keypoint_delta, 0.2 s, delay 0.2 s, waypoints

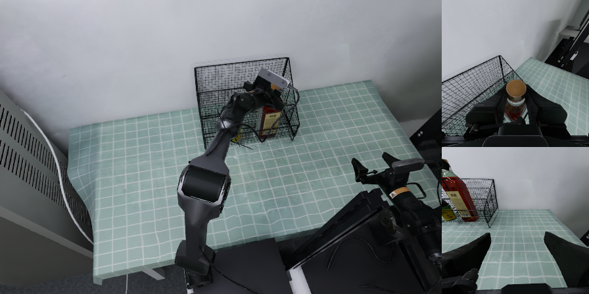R 478 776 431, -18 27 95, 98 -1 19, 100. L 170 655 617, 59 43 69, 76 0 -65, 31. Camera 940, 0 85 52, 100 0 0

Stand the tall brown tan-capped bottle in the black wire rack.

R500500500 L501504499478506513525505474
